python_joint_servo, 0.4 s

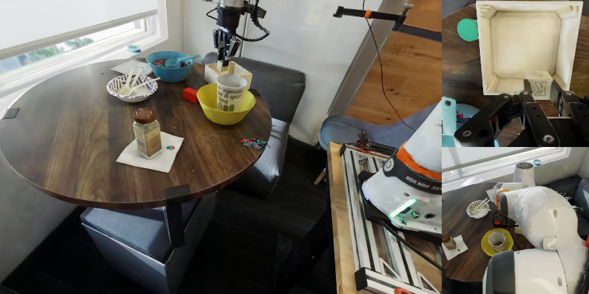R joints -26 19 6 -106 -2 125 -71, 592 -223 100, 0 0 -100, -78 62 0, 29. Camera 365 513 371, 19 -73 -66, -93 -34 11
arm.servo_j([-0.457, 0.327, 0.107, -1.842, -0.038, 2.188, -1.241])
arm.gripper.move(0.029)

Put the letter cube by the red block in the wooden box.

arm.servo_j([-0.459, 0.337, 0.110, -1.826, -0.038, 2.174, -1.238])
arm.gripper.move(0.000)
